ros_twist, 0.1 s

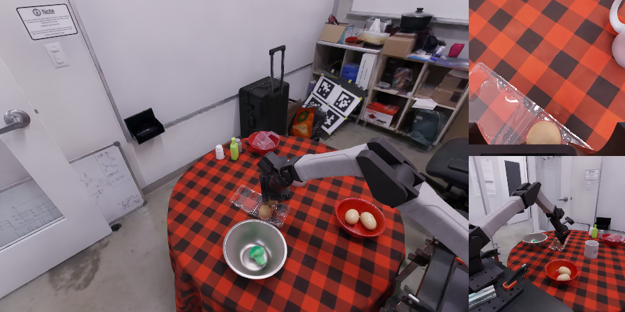R 574 11 55, 46 -26 -85, -60 -80 -7, 50. Camera 227 494 761, 58 -51 -63, -69 -72 -5

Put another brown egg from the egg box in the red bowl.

twist: {linear: {x: -0.001, y: 0.008, z: 0.009}, angular: {x: 0.00, y: -0.02, z: 0.01}}
gripper: {position: 0.051}
